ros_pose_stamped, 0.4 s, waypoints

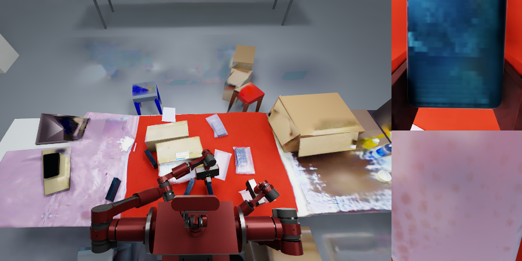R 237 -382 50, 1 0 -100, -96 -28 -1, 92. L 343 -89 50, -33 -7 -94, -21 98 0, 34. Camera -90 -1 1381, 55 0 -83, -1 -100 0
right_pose: {position: {x: 0.2371, y: -0.3821, z: 0.0495}, orientation: {x: -0.801, y: 0.598, z: -0.004, w: 0.003}}
right_gripper: {position: 0.0918}
left_pose: {position: {x: 0.3430, y: -0.0895, z: 0.0498}, orientation: {x: 0.104, y: -0.980, z: 0.017, w: 0.171}}
left_gripper: {position: 0.0343}

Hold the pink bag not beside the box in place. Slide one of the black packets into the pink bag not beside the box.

right_pose: {position: {x: 0.2363, y: -0.3805, z: 0.0649}, orientation: {x: -0.801, y: 0.598, z: 0.001, w: 0.003}}
right_gripper: {position: 0.0701}
left_pose: {position: {x: 0.3446, y: -0.0883, z: 0.0638}, orientation: {x: 0.103, y: -0.980, z: 0.021, w: 0.171}}
left_gripper: {position: 0.0098}
